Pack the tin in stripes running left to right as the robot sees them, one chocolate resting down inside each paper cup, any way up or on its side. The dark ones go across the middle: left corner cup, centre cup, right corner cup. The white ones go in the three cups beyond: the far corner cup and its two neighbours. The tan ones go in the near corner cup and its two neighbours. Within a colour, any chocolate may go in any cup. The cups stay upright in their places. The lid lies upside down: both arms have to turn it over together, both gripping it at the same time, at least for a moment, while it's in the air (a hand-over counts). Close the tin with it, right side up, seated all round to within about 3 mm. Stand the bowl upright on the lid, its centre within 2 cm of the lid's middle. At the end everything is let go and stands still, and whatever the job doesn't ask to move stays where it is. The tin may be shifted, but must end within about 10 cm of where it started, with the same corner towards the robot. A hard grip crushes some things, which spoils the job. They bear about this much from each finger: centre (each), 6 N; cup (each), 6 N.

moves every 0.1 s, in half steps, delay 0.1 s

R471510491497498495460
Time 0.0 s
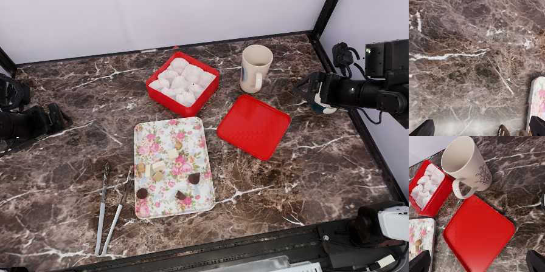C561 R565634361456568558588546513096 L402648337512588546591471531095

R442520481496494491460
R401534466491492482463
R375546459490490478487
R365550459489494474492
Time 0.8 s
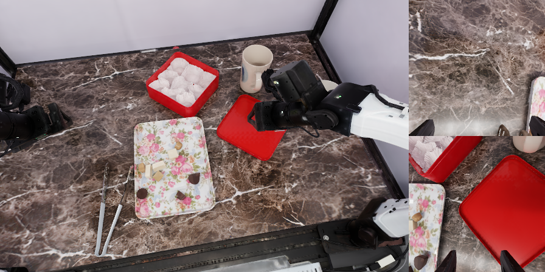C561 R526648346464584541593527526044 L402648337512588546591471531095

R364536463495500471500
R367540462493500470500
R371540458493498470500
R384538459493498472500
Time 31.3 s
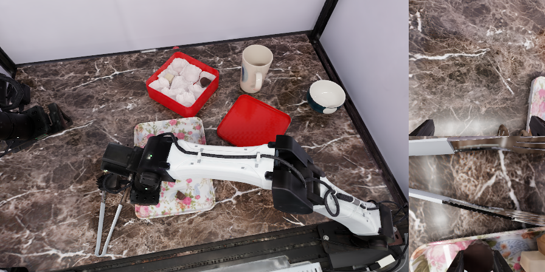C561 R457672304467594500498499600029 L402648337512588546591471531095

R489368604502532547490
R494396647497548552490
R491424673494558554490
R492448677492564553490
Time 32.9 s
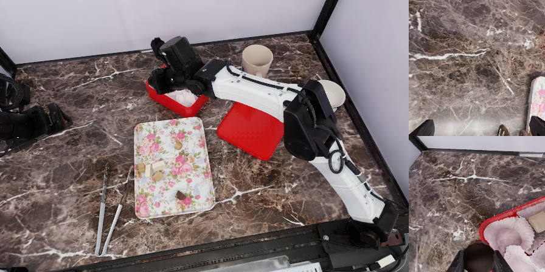C561 R459655389434558548574538556029 L402648337512588546591471531095

R501516551498522512490
R503514531501516508490
R502504523501512506490
R503494519503510507490
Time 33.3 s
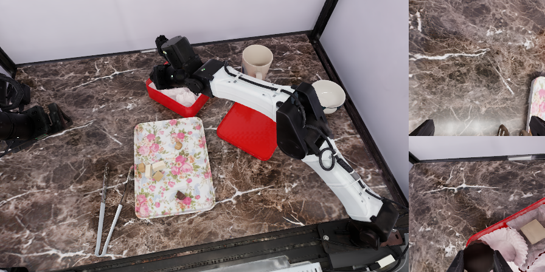C561 R459658393436557550576541550029 L402648337512588546591471531095

R503490519505508505490
R503490519505508505490
R501490518505508505490
R501490516505506505490
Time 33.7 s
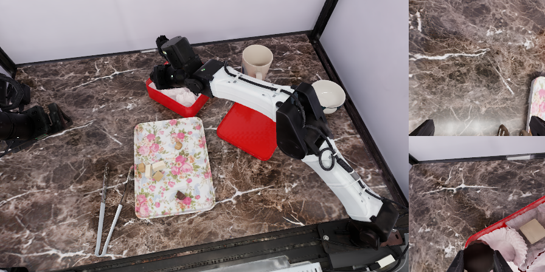C561 R460658393436557551577541549029 L402648337512588546591471531095

R499492514505504505490
R500494510
R501498506
hold
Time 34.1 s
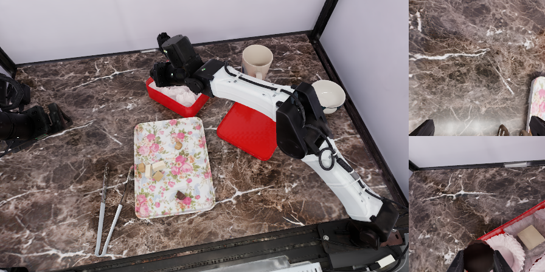C561 R460656396436554554577542549029 L402648337512588546591471531095

R500506498
R501508496
R501508496
R501508496
R501508496
R501508496
R501508496
R501508496
R501520496496500497490
R502532498497500495490
R503546496495500493490
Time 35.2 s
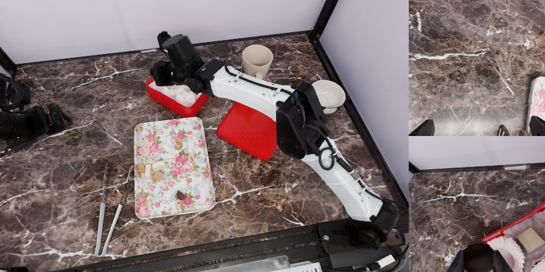C561 R459657396436554554577542549029 L402648337512588546591471531095

R503556496493500493490
R503550496493500493490
R503540494495500495490
R503520496
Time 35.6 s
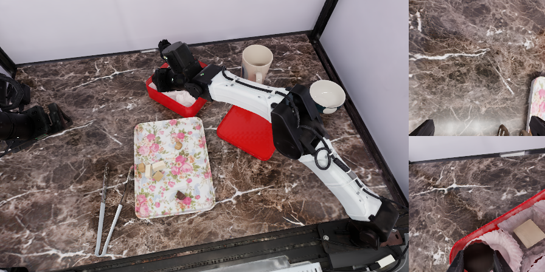C561 R460666395438558553578541547029 L402648337512588546591471531095

R502504498
R500494500
R500494500
R500494500
R500494500
R500494500
R500494500
R500492500
R500492500
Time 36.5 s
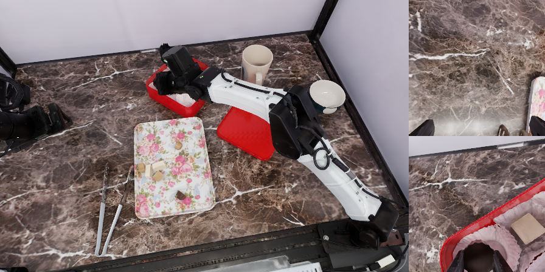C561 R460667395439559552579540547029 L402648337512588546591471531095

R498490500
R498488502
R498486502
R498488502
R498488502502500500514
R498488502502500500506
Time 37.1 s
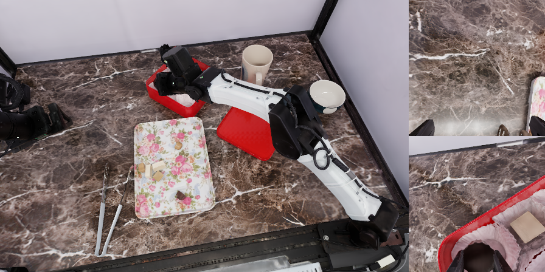C561 R461668395439560552579540547029 L402648337512588546591471531095

R498488502502500500505
R498488502
R498488502
R498488502
